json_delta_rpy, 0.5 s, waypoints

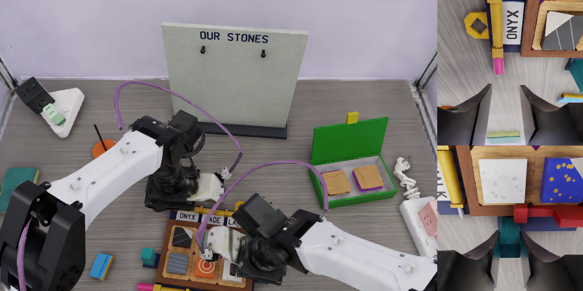R 213 -93 36, 6 28 -96, 99 -14 2, 22. L 357 117 66, -2 -8 -100, -99 12 1, 33. Camera -11 2 861, 54 -1 -84, -1 -100 1

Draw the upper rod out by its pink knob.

{"right": {"position": {"x": -0.1, "y": 0.1, "z": 0.2}, "grip": 0.00}, "left": {"position": {"x": 14.6, "y": -9.7, "z": -19.5}, "rotation": {"roll": -2.7, "pitch": -0.7, "yaw": -1.3}, "grip": 0.37}}
